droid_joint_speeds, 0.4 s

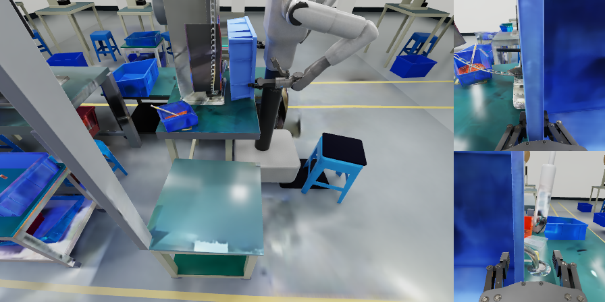R joints -88 3 6 -113 9 -68 6, 102 -260 181, 100 4 8, 3 -100 5, 60. L joints 79 9 10 -118 6 -46 12, 167 185 114, 99 -6 -8, -6 -100 5, 20. Camera 276 1208 622, 1 -70 -71, -100 -2 0

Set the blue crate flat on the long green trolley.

[0.00, 0.01, -0.01, 0.00, -0.02, 0.00, -0.03, 0.18, -0.02, 0.04, 0.07, 0.01, 0.08, 0.02, 0.12, 1.00]
